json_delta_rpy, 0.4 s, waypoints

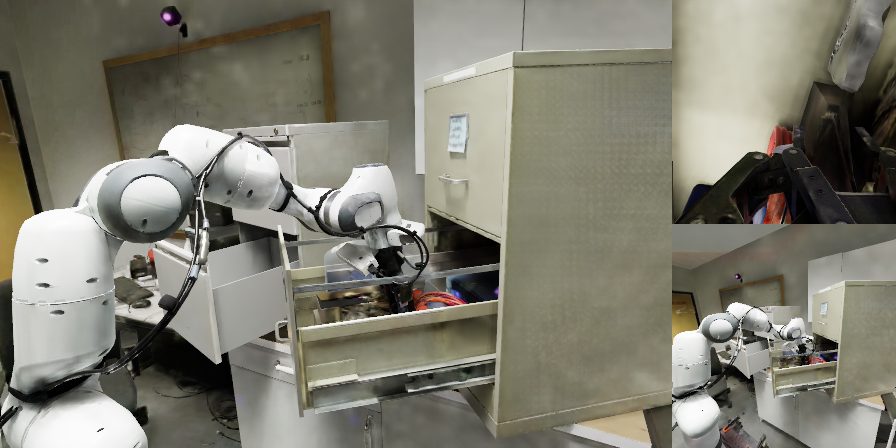R 615 -209 246, 16 -10 -98, 57 82 1, 37. Camera -174 -568 662, 81 54 -24, 54 -84 -6

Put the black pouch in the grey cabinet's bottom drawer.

{"arm": {"position": {"x": 5.7, "y": 2.0, "z": -18.7}, "rotation": {"roll": 1.2, "pitch": -1.9, "yaw": 0.4}, "grip": 0.46}}
